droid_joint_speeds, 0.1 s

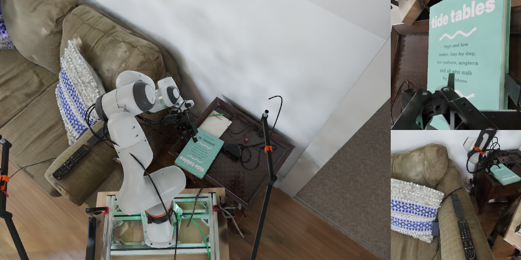R joints 26 48 -31 -116 -3 115 32, 365 -137 61, -69 -36 -62, 28 66 -70, 65. Camera -345 -155 1596, 45 0 -89, -2 -100 -1

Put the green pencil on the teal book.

[0.03, -0.05, -0.01, 0.11, 0.00, -0.17, 0.00, 0.25]
